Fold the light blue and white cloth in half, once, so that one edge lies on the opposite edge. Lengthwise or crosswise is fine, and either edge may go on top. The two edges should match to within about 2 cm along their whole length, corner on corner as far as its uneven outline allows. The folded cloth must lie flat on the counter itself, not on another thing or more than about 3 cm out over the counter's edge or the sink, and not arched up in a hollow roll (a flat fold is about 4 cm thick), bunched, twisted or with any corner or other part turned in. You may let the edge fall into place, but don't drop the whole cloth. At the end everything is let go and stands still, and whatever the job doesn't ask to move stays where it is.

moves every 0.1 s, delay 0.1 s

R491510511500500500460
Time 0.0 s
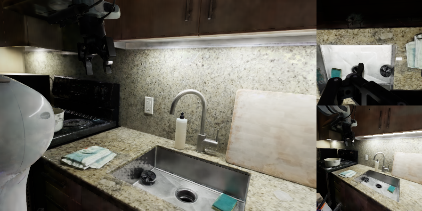C511 R453506392513599502418509556088e419442273

R482519522500499501460
R468535540500499502460
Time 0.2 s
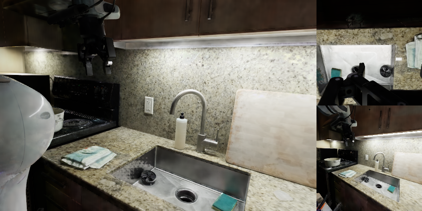C511 R452507393513599502418510556080e419442274

R458548553500499503465
R452556560499499504476
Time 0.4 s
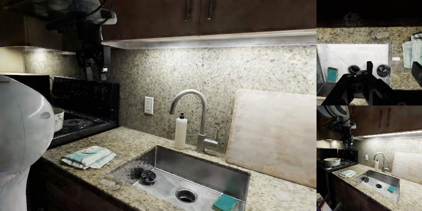C511 R448512398513599503417509555059e420440278

R449560563499498504486
R449559565499498505500
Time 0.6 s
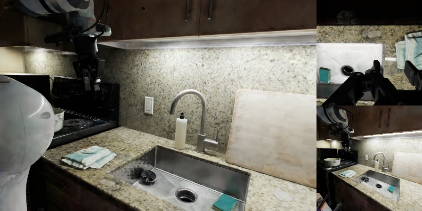C511 R441520406512599503416509554042e422437285

R449558566499499505500
R452558566498499505500
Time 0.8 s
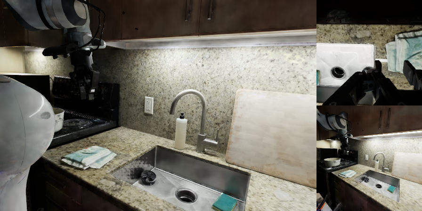C511 R433530414510599503415507553040e425435295

R454559566498499504500
R456562566498499504500
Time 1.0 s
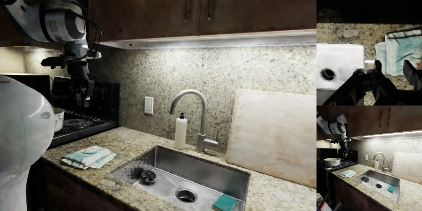C511 R426538422509600502414506551040e429434307

R457565566499499505500
R458570564499499505500
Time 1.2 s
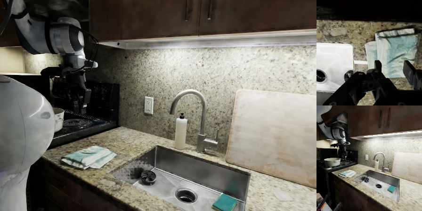C511 R420547430508600502414506550040e434436320

R457573562499499505500
R459578557499499505500
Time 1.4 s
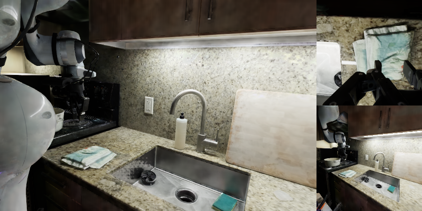C511 R414557438506600501413505549040e439440333

R461581554499499505500
R471578545499500504500
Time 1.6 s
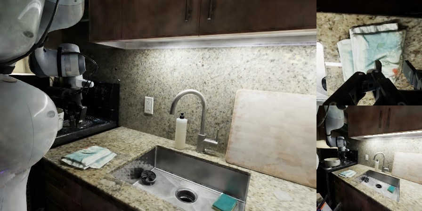C511 R408569445504600501412503548040e443446346

R479574537500500503500
R488558528
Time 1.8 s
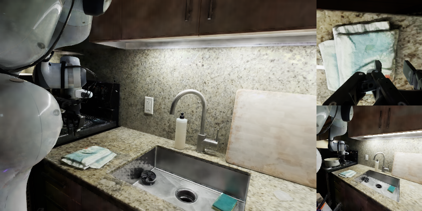C511 R403581450501600499412501547040e445454356

R493543520
R497523515
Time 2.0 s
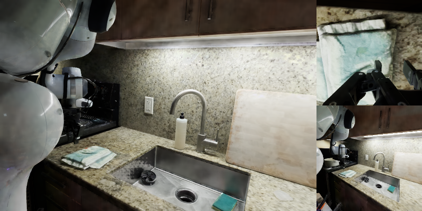C511 R401591452499600499412500547040e445460363

R499508512
R501499510
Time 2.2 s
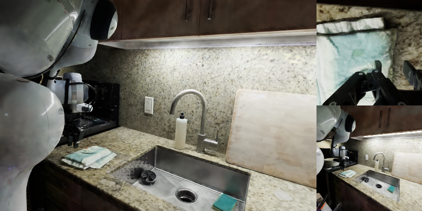C511 R401595453498600498412499547040e445463366

R502497509
R502497507
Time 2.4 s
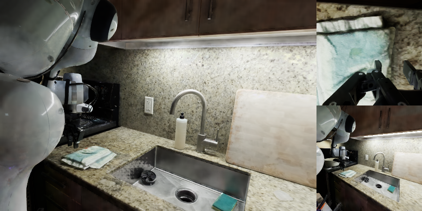C511 R400595454498600499412499547040e445464366

R502499504
R501499502
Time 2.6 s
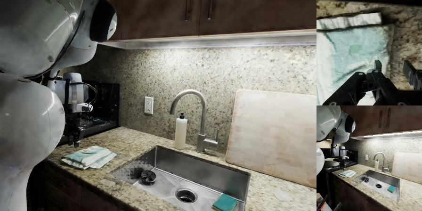C511 R401595456499600500412499547040e444464366

hold
hold
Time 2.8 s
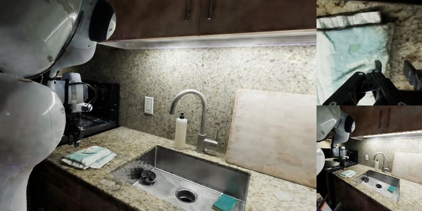C511 R400595456500600500412500548040e444464366

hold
hold
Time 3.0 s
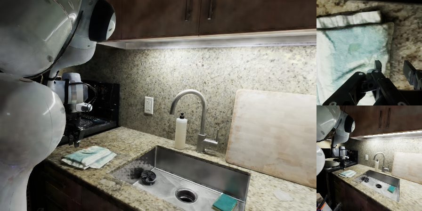C511 R401594456500600500412500548040e444464366

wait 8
R501501498
R501501498
R501501498
R500501498
R501501498
hold
hold
hold
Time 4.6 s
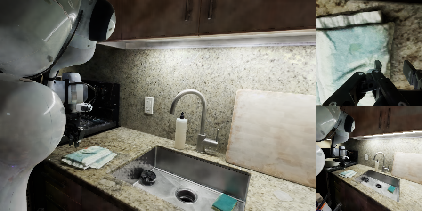C511 R401595456500600500412500548040e444464366

hold
R499507499
R498516497500502500500
R498521498
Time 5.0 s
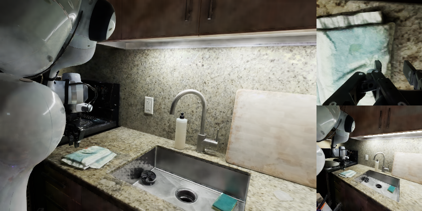C511 R401595455500600500412500548040e444464366

R497525499
R495527501
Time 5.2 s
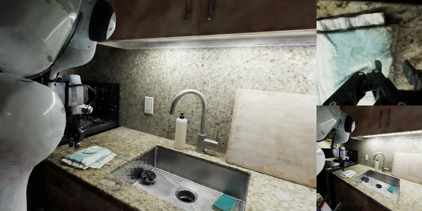C511 R402597455501600501413500548040e444464366

R494527503
R494525504
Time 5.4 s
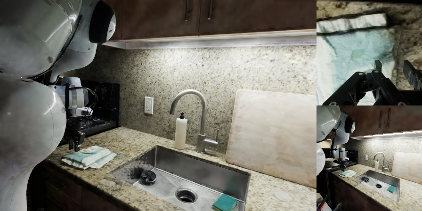C511 R402600454501600500413500549040e443465367

R495522505
R495517506
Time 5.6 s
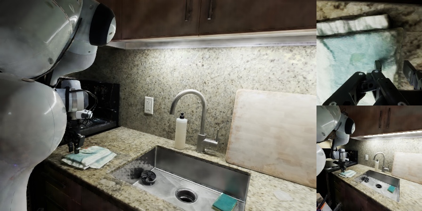C511 R402603453501600500413500549040e443467368

R495513507
R494511507499501501460
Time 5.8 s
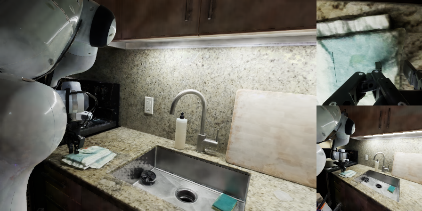C511 R402604453501600501413500549040e443467369

R494511507499501501460
R494511506499501501462
